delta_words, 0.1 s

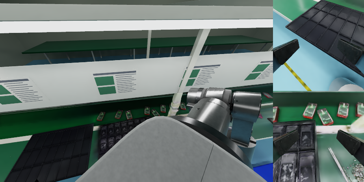R 211 846 516, -9 74 66, 99 0 13, 94. L -684 844 32, -52 69 51, 69 -1 72, 94. Base. Head -45 41. Camera 942, 0 66 75, 100 0 0

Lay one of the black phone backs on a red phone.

R tipaway 0 L right 0 B509498508 E500500
